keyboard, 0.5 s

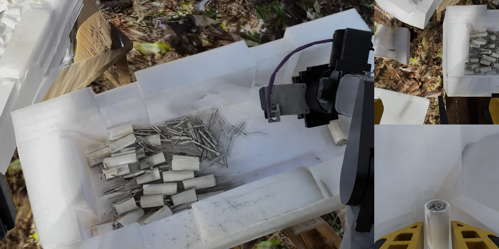R 209 860 457, -20 86 46, -16 -49 85, 20. L -246 509 139, -14 88 45, 94 -2 34, 93. Camera 887, 0 91 42, 100 0 0

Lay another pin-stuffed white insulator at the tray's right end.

R> r1 w1 x4
